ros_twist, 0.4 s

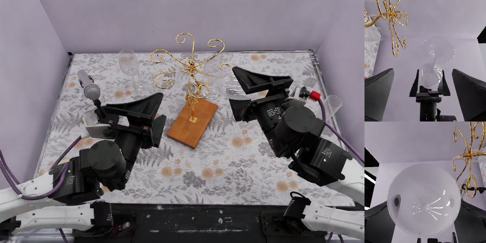R 240 -89 434, 96 29 3, 1 7 -100, 74. L 181 96 414, 97 -26 0, 0 0 100, 90. Camera -169 26 934, 52 2 -86, 0 -100 -3

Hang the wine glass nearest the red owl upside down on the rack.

right_twist: {linear: {x: -0.001, y: -0.001, z: 0.001}, angular: {x: 0.00, y: 0.00, z: -0.01}}
right_gripper: {position: 0.061}
left_twist: {linear: {x: 0.001, y: 0.001, z: 0.000}, angular: {x: 0.00, y: 0.00, z: 0.00}}
left_gripper: {position: 0.090}
